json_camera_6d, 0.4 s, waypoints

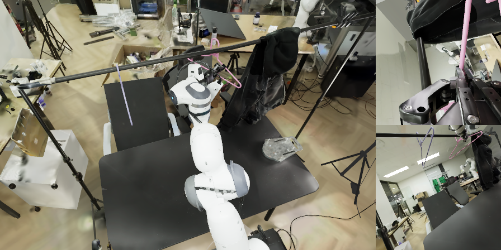R 179 -296 1202, 71 -51 49, -29 43 86, 6. Camera 1380, 1 -65 -76
{"arm": {"position": [0.179, -0.296, 1.202], "rotation": [0.646, 0.748, -0.153, -0.291, 0.426, 0.857], "gripper": 0.006}}

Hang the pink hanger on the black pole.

{"arm": {"position": [0.187, -0.268, 1.194], "rotation": [0.542, 0.817, -0.199, -0.249, 0.382, 0.890], "gripper": 0.000}}
